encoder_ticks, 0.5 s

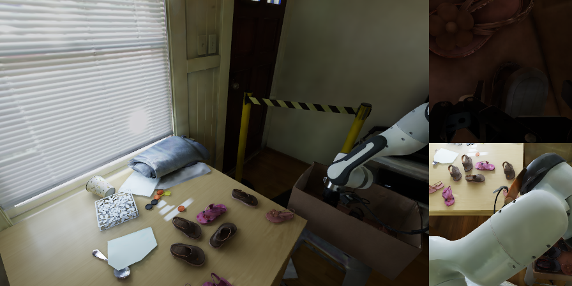R joints -39 67 17 -103 -6 151 -21, 482 -121 -84, -16 35 -92, 6 94 34, 88. Camera 176 702 754, 73 -45 -52, -51 -86 3
1600,2814,2245,881,1978,3765,1809,88

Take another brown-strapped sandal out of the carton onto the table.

1605,2816,2240,879,1964,3782,1821,35
